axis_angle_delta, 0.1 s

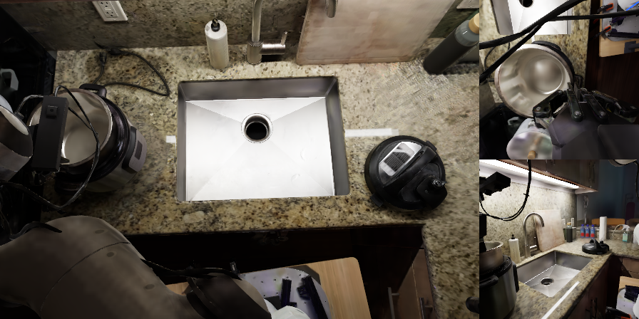R 460 368 269, -7 -7 -99, -99 13 6, 11. Camera 242 4 989, 23 -4 -97, -15 -99 0

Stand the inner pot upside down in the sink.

position: 0.6 0.1 0.4; rotation: 0.60 -0.80 0.03 2.2; gripper: 0.0
